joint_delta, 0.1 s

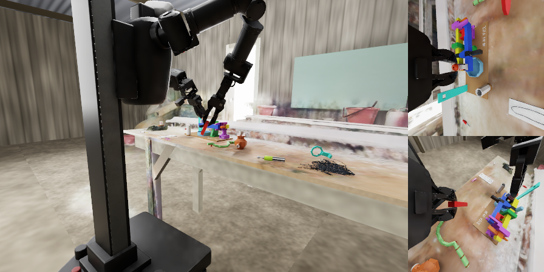R joints 49 -131 -20 -125 -126 19 1, 316 -133 121, 2 51 -86, 49 -75 -43, 18. L joints 118 143 107 -105 -62 -31 -72, 501 45 128, 51 -11 -85, 19 98 -1, 25. Camera -577 -840 258, 76 62 -18, 63 -77 0

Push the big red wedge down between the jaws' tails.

R500500500500500500500486 L503501498502496502502484
